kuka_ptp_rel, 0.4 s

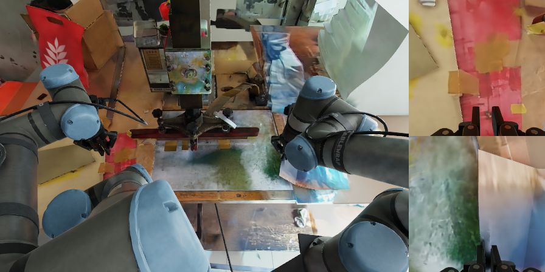R joints -49 -79 -140 -51 92 49, 326 -234 59, -1 0 -100, -14 -99 0, 9. L joints -49 -52 -145 -75 91 26, 241 389 111, 0 0 -100, 25 -97 0, 17. Camera -138 -6 739, 61 8 -79, 12 -99 -1

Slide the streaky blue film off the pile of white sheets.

R: PTP_REL {A1 15.17, A2 3.04, A3 -3.07, A4 0.02, A5 0.06, A6 2.04}
R: GRIP(0.1)
L: GRIP(16.1)
